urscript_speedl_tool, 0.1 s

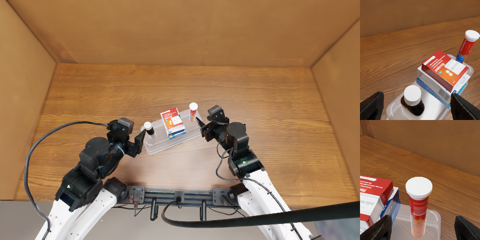R 85 629 296, -50 29 82, 84 -6 54, 57. L -162 576 223, 40 41 82, 91 -5 -41, 59. Camera 874, -1 91 41, 100 2 0

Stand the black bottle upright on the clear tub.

speedl(in_tool([0.000, 0.000, 0.000, 0.00, 0.00, 0.00]), a=5) # right
rq_move(92) # right
speedl(in_tool([-0.008, -0.012, 0.019, 0.06, -0.06, -0.02]), a=5) # left
rq_move(86) # left
